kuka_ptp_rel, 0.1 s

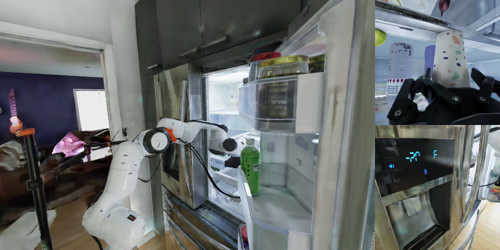R joints 29 23 -34 -95 91 149 -94, 823 35 281, 81 38 -45, -44 90 -1, 88. Camera -75 -583 661, 59 79 -15, 80 -60 -4

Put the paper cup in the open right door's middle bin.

PTP_REL {A1 0.06, A2 0.29, A3 -0.06, A4 0.36, A5 -0.43, A6 0.06, A7 0.54}
